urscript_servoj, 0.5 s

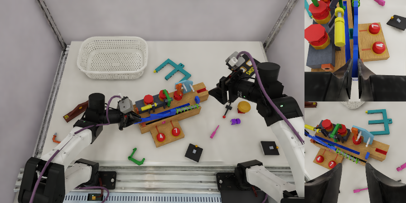R joints 11 55 65 -38 -31 -11, 262 -165 295, 63 66 -42, 70 -71 -7, 44. L joints -14 60 24 6 57 26, 223 113 128, 26 -93 -26, -96 -27 1, 9. Camera -182 46 958, 50 1 -86, 1 -100 -1
servoj([0.1996, 0.9666, 1.1337, -0.6584, -0.5374, -0.1953]) # right
rq_move(132) # right
servoj([-0.2423, 1.0480, 0.4252, 0.0981, 0.9993, 0.4557]) # left
rq_move(230) # left

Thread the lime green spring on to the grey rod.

rq_move(130) # right
servoj([-0.2225, 1.1341, 0.3601, 0.3208, 0.9518, 0.3837]) # left
rq_move(255) # left
